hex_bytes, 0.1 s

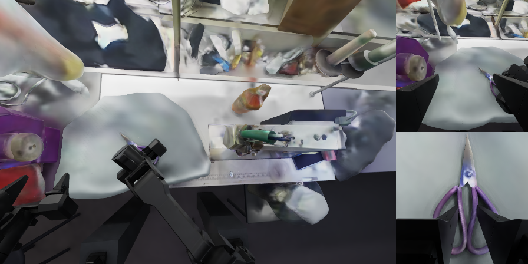R -147 633 4, -32 89 31, 70 0 71, 24. L -316 413 -53, -3 66 75, 100 -1 5, 86. Camera 701, 13 98 17, 99 -14 0

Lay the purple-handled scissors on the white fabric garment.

7F67F880A80080080092B800800800800800800013
